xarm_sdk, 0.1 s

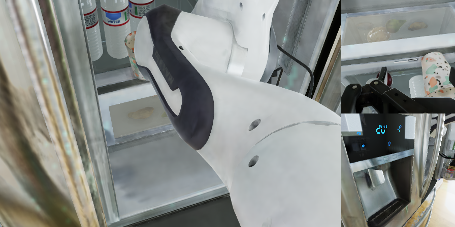R 749 -76 289, 54 7 -84, 1 100 9, 88. Camera 156 121 812, 65 -19 -74, -27 -96 1
arm.set_servo_cartesian([748.8, -76.2, 288.7, 173.8, 32.2, 176.2])
arm.set_gripper_position(849)

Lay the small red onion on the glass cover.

arm.set_servo_cartesian([744.3, -74.9, 289.5, 173.6, 32.3, 176.0])
